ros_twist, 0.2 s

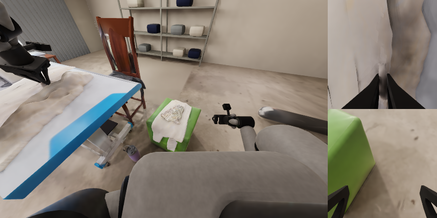R 498 -371 -291, 67 1 -74, 0 -100 -1, 89. L 399 533 88, 21 24 -95, 8 -97 -22, 9. Base. Camera 62 61 277, 69 -1 -72, -1 -100 0

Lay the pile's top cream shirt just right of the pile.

right_twist: {linear: {x: 0.000, y: 0.000, z: 0.000}, angular: {x: 0.00, y: 0.00, z: 0.00}}
right_gripper: {position: 0.089}
left_twist: {linear: {x: 0.008, y: -0.004, z: 0.061}, angular: {x: 0.03, y: -0.06, z: -0.01}}
left_gripper: {position: 0.000}
cmd_vel: {linear: {x: 0.000, y: 0.000}, angular: {z: 0.00}}
